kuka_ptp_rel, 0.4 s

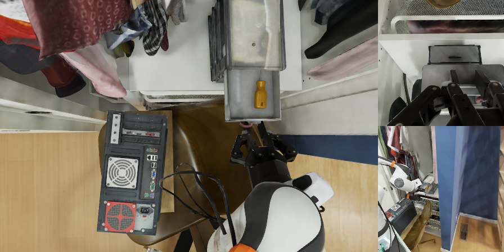R joints 118 48 -84 -159 145 138 -108, 452 142 127, 67 29 -68, -39 92 0, 30. Camera 372 317 731, 5 -7 -100, 37 -93 8

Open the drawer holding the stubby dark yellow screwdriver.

PTP_REL {A1 0.15, A2 0.27, A3 0.17, A4 -0.12, A5 0.59, A6 0.06, A7 -0.08}
GRIP(46.1)
